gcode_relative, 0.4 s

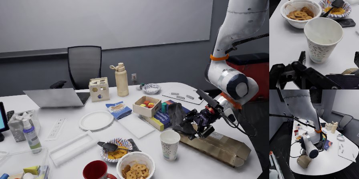R 421 94 117, 35 77 -54, 91 -40 3, 87. Camera 14 595 618, 77 -49 -41, -57 -82 -8

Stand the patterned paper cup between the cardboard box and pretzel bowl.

G91 G1 X0.9 Y1.1 Z-1.1 A0.2 B-0.1 C0.2 S87.2
